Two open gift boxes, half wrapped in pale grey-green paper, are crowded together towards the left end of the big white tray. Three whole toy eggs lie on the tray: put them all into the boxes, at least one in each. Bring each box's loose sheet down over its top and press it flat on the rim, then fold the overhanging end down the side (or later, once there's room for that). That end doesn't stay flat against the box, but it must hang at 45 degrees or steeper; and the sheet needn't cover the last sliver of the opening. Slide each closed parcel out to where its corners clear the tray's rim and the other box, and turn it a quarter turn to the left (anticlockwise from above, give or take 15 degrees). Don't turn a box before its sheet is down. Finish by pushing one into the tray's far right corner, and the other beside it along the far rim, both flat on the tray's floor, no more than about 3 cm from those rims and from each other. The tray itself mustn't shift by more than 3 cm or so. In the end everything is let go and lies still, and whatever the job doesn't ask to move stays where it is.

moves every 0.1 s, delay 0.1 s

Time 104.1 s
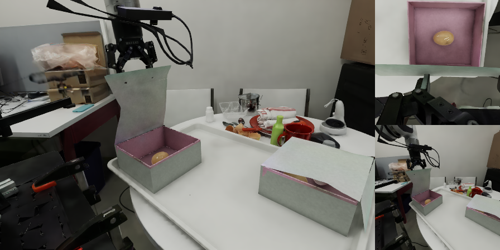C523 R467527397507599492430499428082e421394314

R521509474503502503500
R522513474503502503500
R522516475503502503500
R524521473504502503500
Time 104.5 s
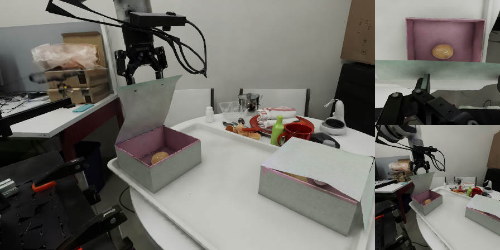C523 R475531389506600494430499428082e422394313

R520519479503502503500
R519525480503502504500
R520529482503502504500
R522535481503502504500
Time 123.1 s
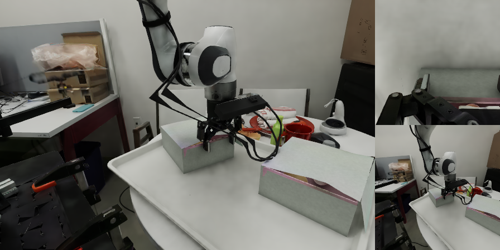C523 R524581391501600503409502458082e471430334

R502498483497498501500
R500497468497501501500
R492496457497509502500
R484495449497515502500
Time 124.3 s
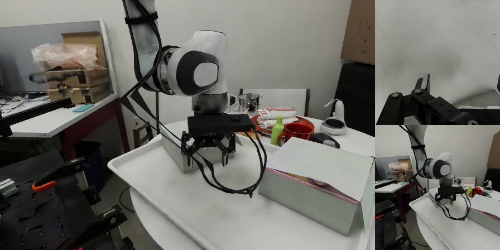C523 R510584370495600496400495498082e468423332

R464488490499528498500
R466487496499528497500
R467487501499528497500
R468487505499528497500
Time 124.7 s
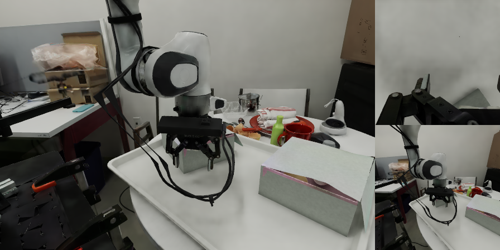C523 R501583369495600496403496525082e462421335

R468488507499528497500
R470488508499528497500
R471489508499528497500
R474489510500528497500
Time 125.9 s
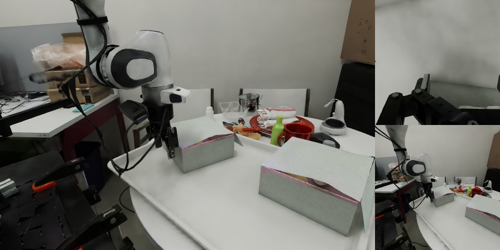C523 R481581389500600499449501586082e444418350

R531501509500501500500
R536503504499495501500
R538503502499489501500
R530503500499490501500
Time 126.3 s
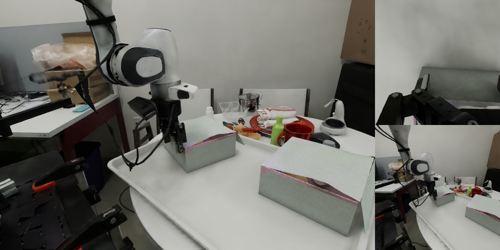C523 R489580393502600501450500586082e445420351

R528502500499489501500
R524502501498489502500
R523502502498489502500
R518501501499491502500
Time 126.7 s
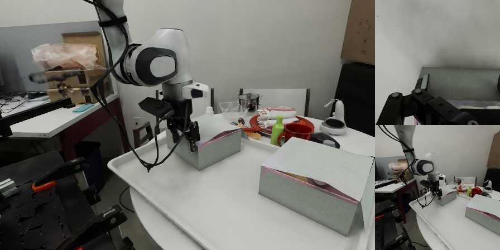C523 R496580394502600501441501581082e449422350

R516501501499492502500
R514502501499493502500
R512501502499493502500
R512501502499494502500
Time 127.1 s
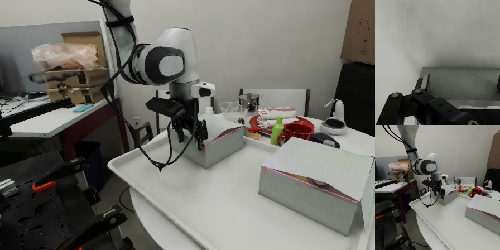C523 R501580395503600500436501577082e451423350

R511501502499494502500
R511501502499494502500
R510501502500495503500
R507501500500496503500
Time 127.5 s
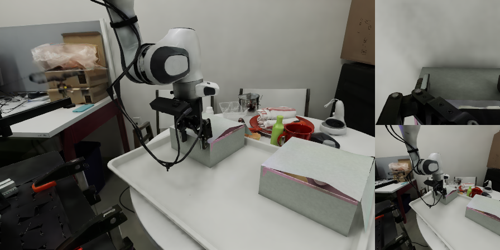C523 R504580396503600500433502574082e452424350

R505501499500497502500
R503501498499498502500
R502501499
R502501499
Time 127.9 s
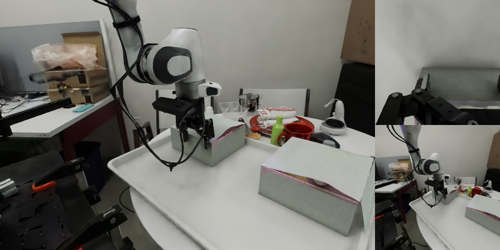C523 R505580396502600500432501573082e453425350

R502500499
R502500499
hold
hold
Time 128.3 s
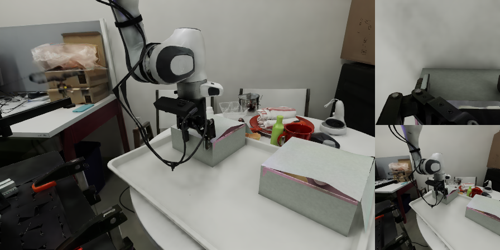C523 R505580396501600500431501572082e454425349

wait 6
R484499497500502500500
R469499495500505500500
R469498495500505500500
R462495501500511499500
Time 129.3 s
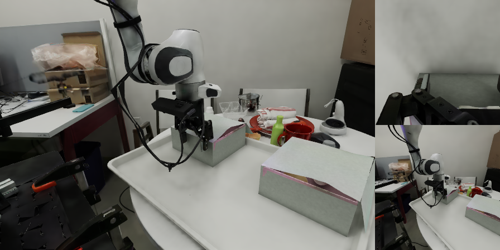C523 R502582396499600499431500572082e454425349

R459491508500517499500
R460489510500518499500
R460488515500522498500
R461489517499525498500
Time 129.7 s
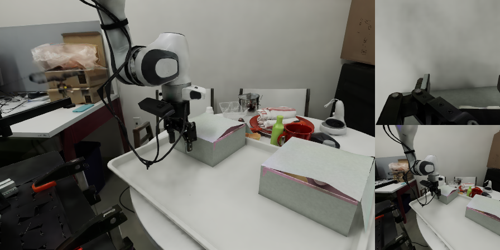C523 R491583399498600497440501580082e449424352

R472489511499521498500
R474490514499522499500
R475490516498525500500
R476490522498528500500
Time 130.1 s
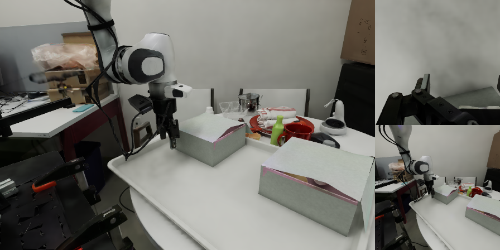C523 R481582406498600497457502590082e441424356

R476491529499530499500
R482493533499531499500
R488496534500531499500
R497499534500531499500
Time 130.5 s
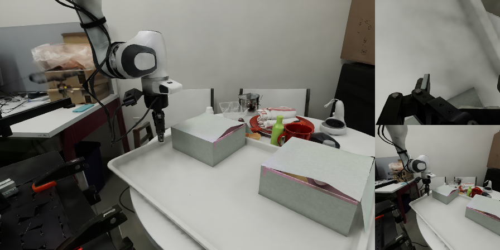C523 R474580414497600496482503598082e435424359

R504501534500531499500
R508503534499531499500
R510503535499531499500
R512504536499531499500
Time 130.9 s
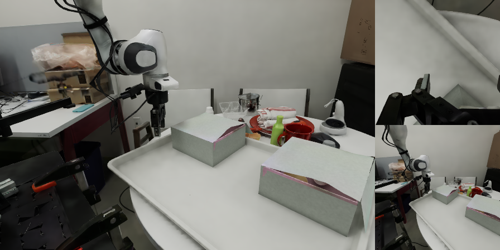C523 R474579424496600497511503599082e432427363

R514504536499530498500
R520504535499530498500
R525505534500530498500
R532505533500531497500
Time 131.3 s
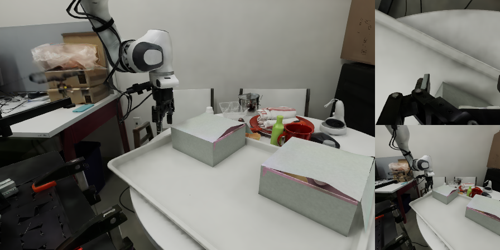C523 R478579433496600497538504593082e431433367

R538505532501531497500
R529504525501522497500
R529504523501520497500
R531503522502521498500
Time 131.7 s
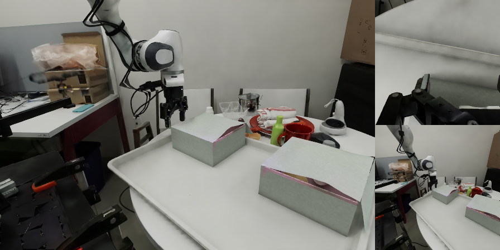C523 R488580440498600498559503580082e432440370

R533503510502517498500
R532503497502512499500
R533503483501508500500
R534501475501506501500
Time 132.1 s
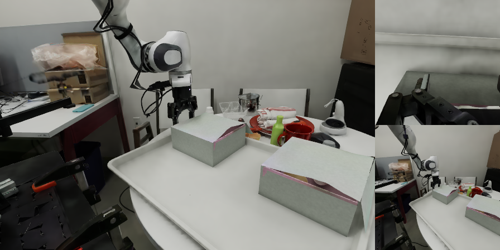C523 R497581441501600498569501572082e435444371

R525499482502504501500
R525498478502502501500
R525498474
R518497479
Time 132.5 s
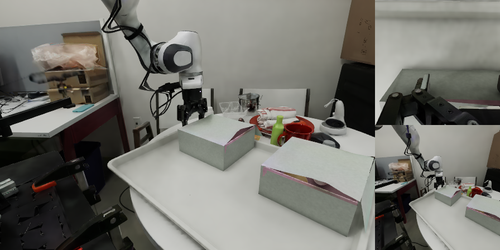C523 R506581434500600497571502571082e439445370

R522496475502502500500
R525494472503502500500
R519494477503502500500
R523493474503502500500
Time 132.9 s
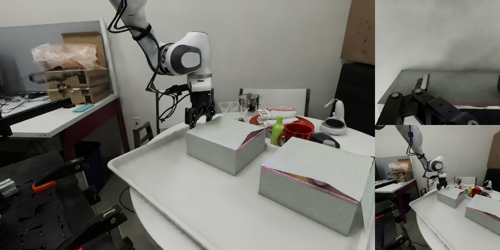C523 R513582427499600496571503571082e443445368

R526492472503502499500
R520491478504502499500
R519491478504502499500
R518491478504502499500
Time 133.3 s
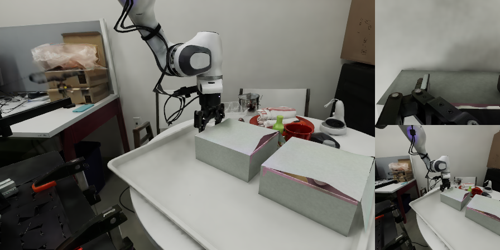C523 R520583419499600496571503570082e447444366

R518491478504502499500
R519491478504502499500
R513491484504502499500
R507491491504502499500
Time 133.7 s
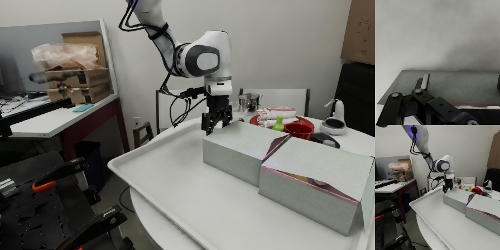C523 R526583413499600496571503571082e450444365

R501491497504502499500
R498492500503502499500
R489487509503502499500
R480482517503502499500
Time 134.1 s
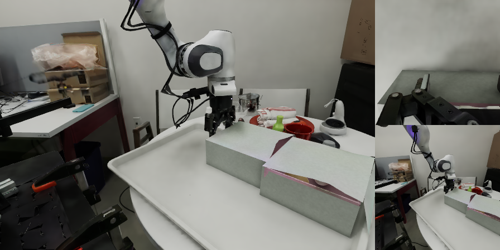C523 R528582412499600496571503570082e451443364

R471464520503501499500
R465448518502502499500
R465434510502503499500
R466425501500503500500
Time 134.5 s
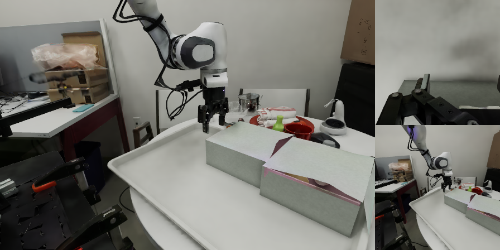C523 R522575419500600499570500571082e447438363

R470430493499503501500
R473438489499503501500
R480460487499503501500
R486478487498503501500
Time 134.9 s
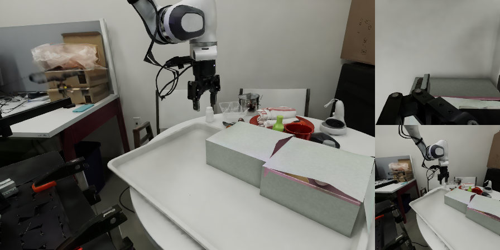C523 R515556422500600501570499571082e439425359

R491491488497503500500
R494497490497503500500
R495497492498503499500
R496496494498503499500
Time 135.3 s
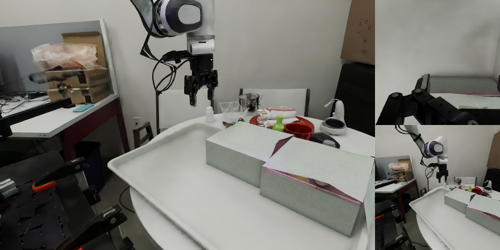C523 R513553420499600501571500571082e438422356

R497495495
R498495497
R498496498
R499498499
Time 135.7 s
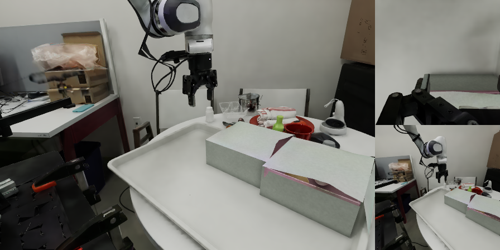C523 R512552419500600499572500569082e436421356

hold
hold
hold
hold
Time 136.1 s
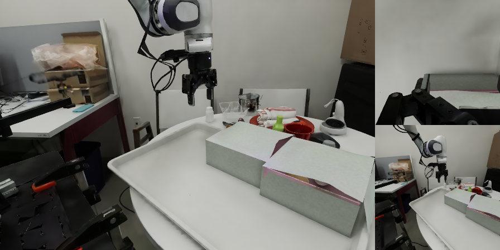C523 R512551418500600499572500569082e436420356

hold
hold
hold
hold
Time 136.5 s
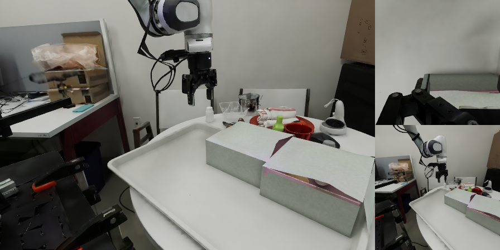C523 R512552418500600499572500569082e436420356

hold
hold
hold
hold
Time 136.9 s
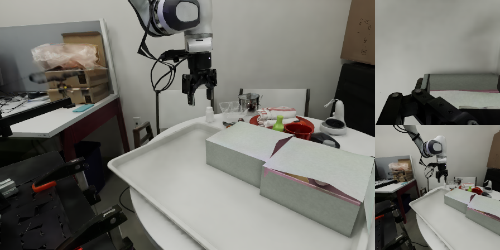C523 R512552418500600499572500569082e436420356

hold
hold
hold
hold
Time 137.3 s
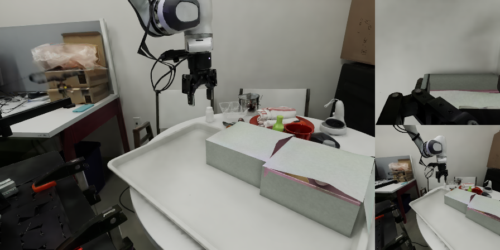C523 R512552418500600499572500569082e436420356

done
